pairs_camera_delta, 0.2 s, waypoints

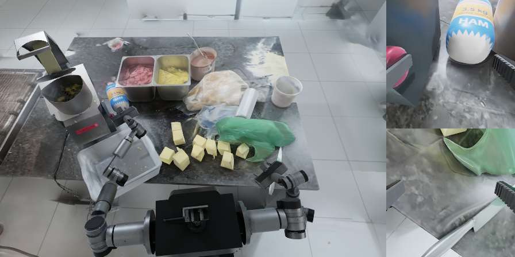R 392 236 1266, -4 -1 100, 76 -65 2, 92. L -487 -113 1457, -51 -29 81, 79 -53 31, 81. Camera 1313, -3 -55 -83

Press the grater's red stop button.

R: position x=+0 y=+0 z=+0 | L: position x=+10 y=-4 z=+4 rotation rx=-0.4 ry=-0.6 rz=-0.3 grip=-25
